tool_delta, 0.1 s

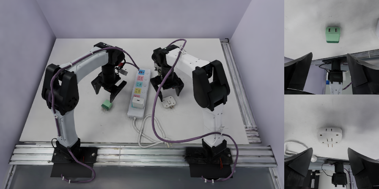R 120 778 431, 5 99 -13, 94 0 35, 87. L -199 747 420, -13 98 -15, 84 3 -54, 87. Camera 836, -2 87 49, 100 2 0

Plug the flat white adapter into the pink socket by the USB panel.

R491500500499495498500 L488502510498491503501
